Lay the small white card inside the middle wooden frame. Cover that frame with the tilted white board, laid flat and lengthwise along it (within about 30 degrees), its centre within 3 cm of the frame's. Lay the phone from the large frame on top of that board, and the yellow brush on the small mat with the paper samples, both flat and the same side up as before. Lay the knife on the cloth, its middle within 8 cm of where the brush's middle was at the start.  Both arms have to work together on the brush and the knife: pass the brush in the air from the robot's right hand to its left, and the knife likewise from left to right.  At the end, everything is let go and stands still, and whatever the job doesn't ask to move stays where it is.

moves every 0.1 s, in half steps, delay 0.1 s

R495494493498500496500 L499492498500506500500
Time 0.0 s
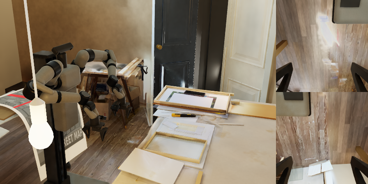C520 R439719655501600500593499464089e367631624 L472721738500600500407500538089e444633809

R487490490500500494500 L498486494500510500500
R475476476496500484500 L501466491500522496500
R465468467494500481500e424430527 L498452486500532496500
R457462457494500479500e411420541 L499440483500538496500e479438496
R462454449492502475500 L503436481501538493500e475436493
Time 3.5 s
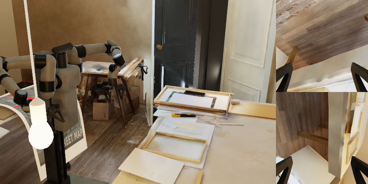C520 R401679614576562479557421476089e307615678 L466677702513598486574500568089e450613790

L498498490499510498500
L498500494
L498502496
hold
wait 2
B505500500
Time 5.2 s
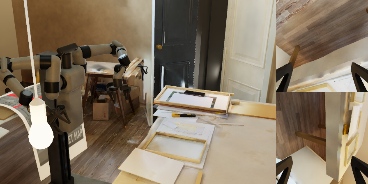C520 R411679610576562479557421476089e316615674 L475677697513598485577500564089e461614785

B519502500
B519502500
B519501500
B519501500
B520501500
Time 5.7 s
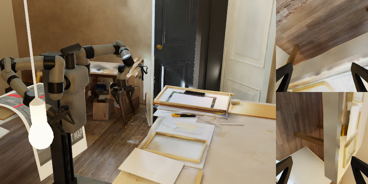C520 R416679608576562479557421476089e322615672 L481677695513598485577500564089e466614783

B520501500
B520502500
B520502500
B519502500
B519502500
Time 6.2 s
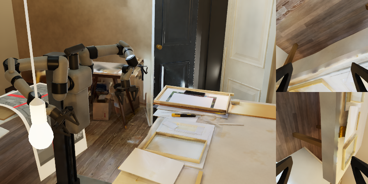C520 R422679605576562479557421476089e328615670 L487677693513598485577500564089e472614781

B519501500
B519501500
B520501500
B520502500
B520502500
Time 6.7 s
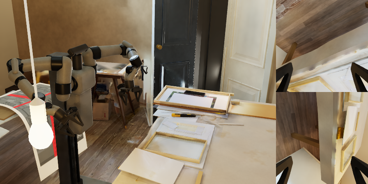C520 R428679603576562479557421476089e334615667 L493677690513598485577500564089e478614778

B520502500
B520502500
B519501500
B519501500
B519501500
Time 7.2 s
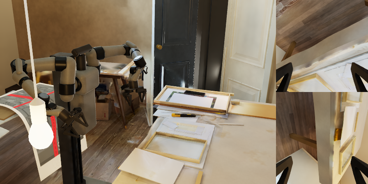C520 R434679601576562479557421476089e340615665 L499677688513598485577500564089e484614776

B519501500
B520502500
B520502500
B520502500
B520502500
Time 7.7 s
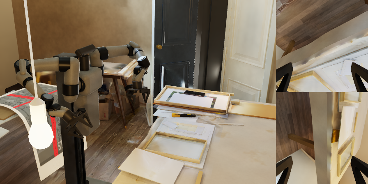C520 R440679599576562479557421476089e346615663 L505677686513598485577500564089e490614774

B520501500
B519501500
B519501500
B519502500
B519502500
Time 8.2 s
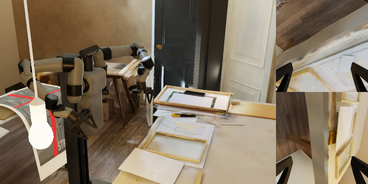C520 R446679596576562479557421476089e352615661 L510677684513598485577500564089e496614772

B520502500
B520502500
B520501500
B520501500
B519501500
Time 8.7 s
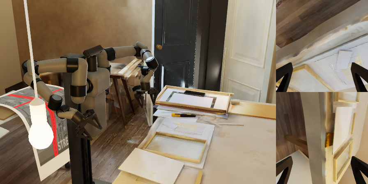C520 R452679594576562479557421476089e358615659 L516677682513598485577500564089e502614770

B519501500
B519502500
B519502500
B520502500
B520502500
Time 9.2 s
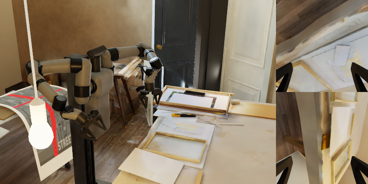C520 R458679592576562479557421476089e363615656 L522677679513598485577500564089e508614767

B520501500
B520501500
B520501500
B519501500
B519502500
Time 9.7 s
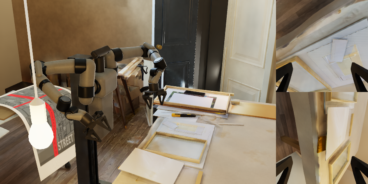C520 R464679590576562479557421476089e369615654 L528677677513598485577500564089e514614765

B519502500
B519502500
B520502500
B520501500
B520501500
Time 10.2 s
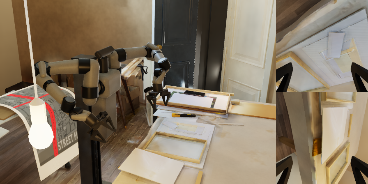C520 R469679588576562479557421476089e375615652 L534677675513598485577500564089e519614763

B520501500
B519502500
B519502500
B519502500
B520502500
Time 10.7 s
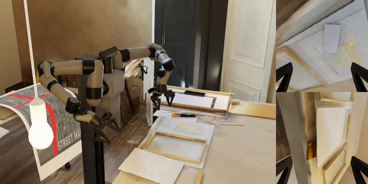C520 R475679585576562479557421476089e381615650 L540677673513598485577500564089e525614761

B520501500
B520501500
B520501500
B514501500
B509501500
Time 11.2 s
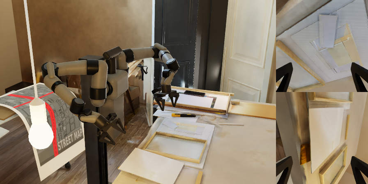C520 R481679583576562479557421476089e386615648 L546677670513598485577500564089e530614759

hold
hold
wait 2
R503508501498500496494 L500508500
R504516500499500492494 L501518502
R510536503498500486479 L504538505502498499485
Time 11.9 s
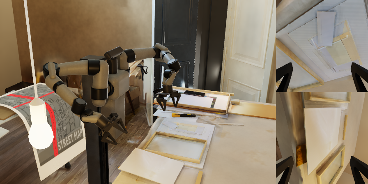C520 R483680583578559479554419478083e388615645 L547678670513598485577499564089e533615758

R511550500495502483483 L505554507502498499485
R519558503494500479469 L505568507503498501479
R524560501492498475479 L502572506501498502488
R532556498494498479476 L502568504500498500488
R539542495496498484489 L499564503500498500495
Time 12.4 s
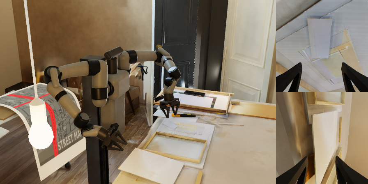C520 R486694584588542476538409481037e393618634 L549693672515598487576497565059e535622759

R534516493496498491494 L498540501
R529514486497500493500 L497534497
R526522483 L498534496
R528522484 L497536499
R517516489 L498524501
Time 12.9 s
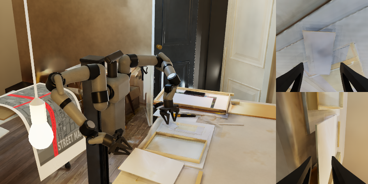C520 R495697583590537477533407482030e398623626 L549702672515598487576497565055e536629759

R513512490 L499514498
R510512492 L499510498
R511512491 L499510498
R510510492 L499508498
R507512491e508508493 L499508498
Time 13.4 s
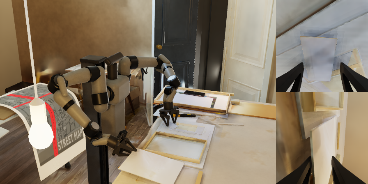C520 R499698582590537478534407483030e401625623 L549704672515598487576497565055e536632759

R504510490 L499506498
R505508491 L499504498
R503510492e505508496
R504510490 L497504499
R501508491
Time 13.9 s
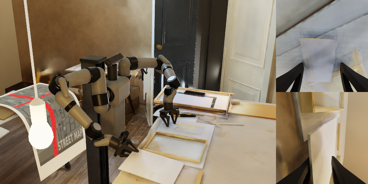C520 R501699581590537478534408483030e402626622 L550704672515598487576497565055e536633759

R497508493e498510501
R495508493e497512503
R496508495
R494510496
R494508496
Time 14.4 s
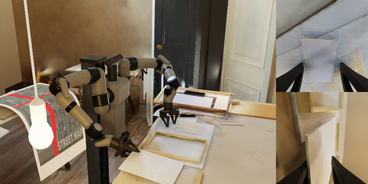C520 R502699581590537478533407483030e403626621 L549704672515598487576497565055e535633759

R496506495
R496506495
R497504497
R497504499
hold
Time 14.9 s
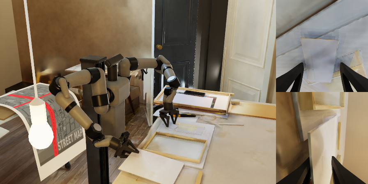C520 R501699580590537477533407483030e402626622 L549704672515598487576497565055e535633759

hold
hold
R501500502497500499471 L500502500500500500460
R503496501497500497471 L500504500500500500460
R503490501496500495484 L503504501500500500460
R503492503497500497493 L503502501500500500462
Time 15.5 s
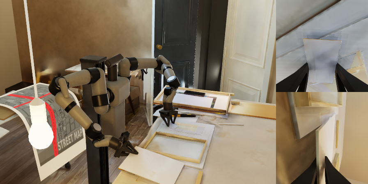C520 R501697579591534475531406484008e401627622 L549704672515598487576497565039e535633759

R505486502495498498494 L503502501500500500462
R507480501496498500495 L502502499500502500462
R507478501496498500495
R504482505
R506472504496498500497e492492512 L500488500
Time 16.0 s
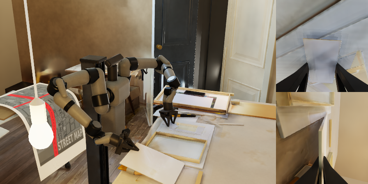C520 R502692579591531473528405486004e398628625 L549704672515598487576498565039e535633759

R507460501e490490517 L500474500
R504458505497498499498 L500450489
R500458511498498496498 L504430479
R504444509495496493498 L504438457
R508434510493496492498 L498458442
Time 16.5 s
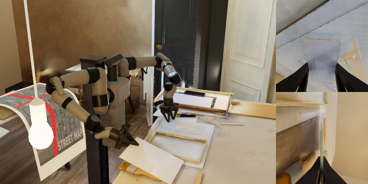C520 R502682579591529472527405487003e394628630 L549694669515598487575498566039e535629755

R505454511495496493498 L495480431
R504468509496496495498 L495486424
R503482507 L495486420
R506486509 L495484420
R507492508 L497486419
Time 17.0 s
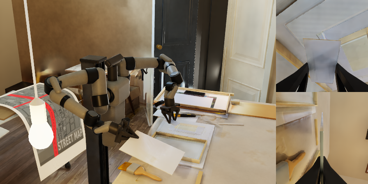C520 R502676579592527472524404489003e391630634 L549691652514598488576497565039e539629740

R507492508 L495488420
R507492508 L494488421
R507492508 L494486421
R507494506 L493486425
R503498503 L490488433
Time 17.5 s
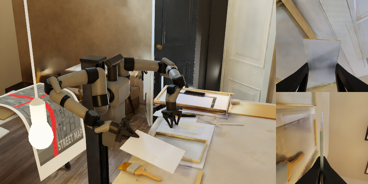C520 R502675580593526473524403490003e391630634 L550689634515598487575497566039e540631724

L490490450
L492492460
L495492465
L493494468
L496494474
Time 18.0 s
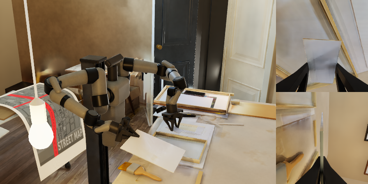C520 R503675580593526473524403490003e391630634 L549688624514598487576498566039e539631714

L496496480e489490479
L498496486e489488483
L497494486
L496494484
L497496486
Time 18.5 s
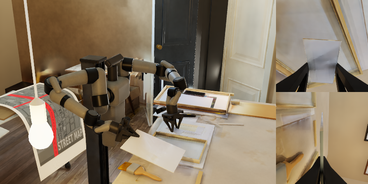C520 R503675580593526473524403490003e391630634 L549687621514598487576498565039e537631709

L498496486
L499494487
L499496492
L498498496
hold
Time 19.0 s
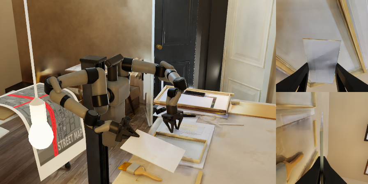C520 R503675580593526473524403490003e391630634 L548687619514598487576498565039e537631707

hold
L499512498
L498524496
L495548493
L491568489
L490568491
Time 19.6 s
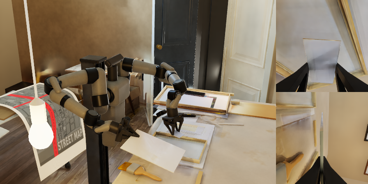C520 R503675580593526473524403490003e391630634 L549694618516598487576496565039e538634707

L491554493
L493534494
L492522497
L494512496499498503518
L495506498499498503518
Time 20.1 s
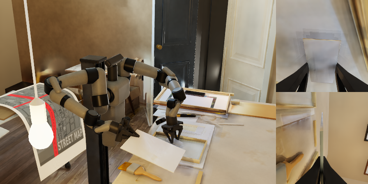C520 R503675580593526473524403490003e391630634 L549702617515598487576497565040e539639706

L497502497498500501516
L497502497
L498480501
L500460504
R502502506 L503436512500498500500
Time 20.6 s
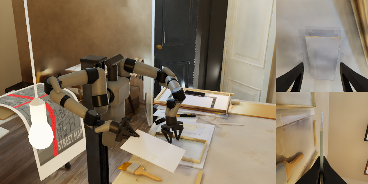C520 R503675580593526473524403490003e391630634 L548699617514598487576498565055e538637707

R506502510 L509426518
R510502513500498500498 L509434518500498500500
R516508524500496500498 L514454535501484502500
R526512537500494500498 L517470553499472503500
R537510554502490499498 L526484569499464503506
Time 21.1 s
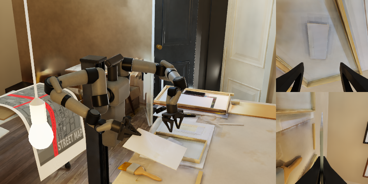C520 R506674585594525476524403492003e392630633 L549685623514598487569500572055e537629713

R539512560502490499498 L530492574500460504506
R542510561499490498498 L528496575500458506507
R541512563499490498498 L526494574500458506500
R540512561502490499498 L526492574498458505505
R540514561502490499498 L526492574498458505500
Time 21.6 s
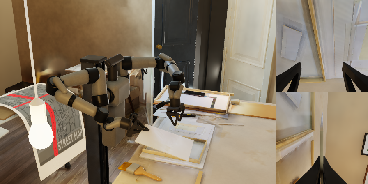C520 R517675600596524486523403495003e397627627 L555684641513599492541502591064e536622731

R540516561502490499498 L524494574498458505505
R541518563503488501498 L523494573498458505500
R535522559505490502498 L522494571499458507506
R533526555503494501498 L522492571499458507500
R525534546 L523492573498458505505
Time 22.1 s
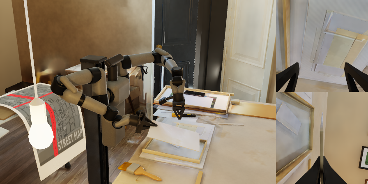C520 R527677614597522494522402499003e407624618 L560683658509599495506504600071e531617746

R517542543505498502498 L521494573500458504500
R509540527 L522494571498458505505
R506536515 L521498572498460505500
R497536503 L519502574500458506506
R492530497 L522500575500458506500
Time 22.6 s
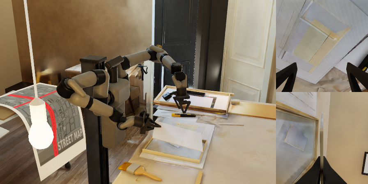C520 R531684621597523497523403497003e415626613 L566681675506600497470505595077e523616758

R494522496500502506514 L519500574499460507505
R496518495502502510505 L519496572498458505500
R495528498502502521512 L519494572500458504505
R495534498505502528507 L516494571500460506500
R487534501506502530516 L517494573499458507506
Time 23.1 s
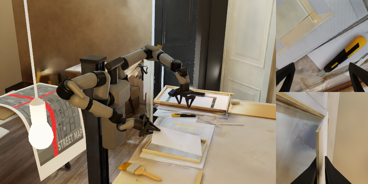C520 R530690621593537497536407496014e413627614 L570680693502600498439503579083e515616766

R481528501505502528511 L519496572499458507500
R465522505506502519508 L519496572498458505505
R457512505505502511500 L521496572498458505500
R448504500503504507506 L519498574494458502500
R448496493502504506505 L521498573494456500500
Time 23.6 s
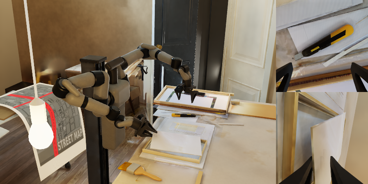C520 R522693622587550498550414494028e405628621 L575680710498600496416500554089e509616772

R454482478501504508512 L521500573493456499500
R459476467503504512510 L522498571493458499500
R466466460503502512517e449530555 L521498572493458499500
R472466457505504513512e460532540 L521500572494458496500
R479472459502506510511 L521500572494458496500
